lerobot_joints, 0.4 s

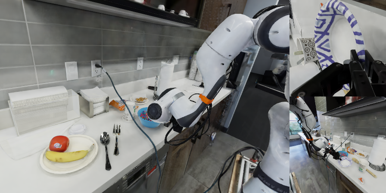R joints 28 19 -19 -135 -70 119 60, 483 -123 77, 9 -87 -48, -3 48 -88, 13. Camera 189 635 535, 52 -75 -40, -79 -60 11
{"j1.pos": 28.0, "j2.pos": 18.5, "j3.pos": -19.2, "j4.pos": -135.1, "j5.pos": -69.8, "j6.pos": 119.2, "j7.pos": 59.7, "grip.pos": 15}

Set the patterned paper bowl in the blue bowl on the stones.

{"j1.pos": 30.1, "j2.pos": 13.2, "j3.pos": -16.6, "j4.pos": -131.6, "j5.pos": -68.8, "j6.pos": 117.8, "j7.pos": 48.6, "grip.pos": 14}
